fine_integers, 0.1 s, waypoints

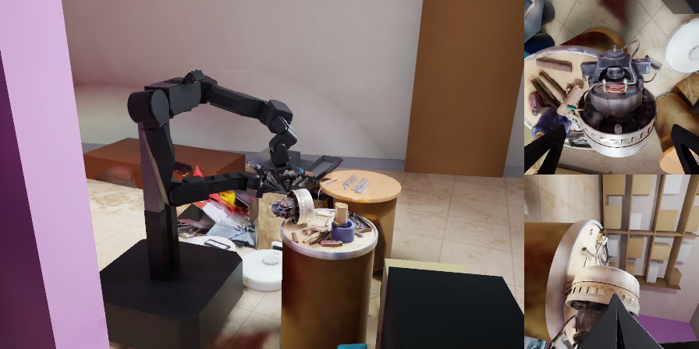R 410 140 111, 97 19 -18, 18 3 98, 0. L 467 28 178, 12 8 -99, -62 78 -1, 99. Camera 1016 -1652 869, -34 88 -34, 93 36 0
40962,14037,11059,12314,14924,12465,0,46675,2790,17768,-9897,28358,515,9915

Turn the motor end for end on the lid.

41193,14553,11459,12282,14913,12470,0,46489,2719,17568,-9926,28394,643,9915
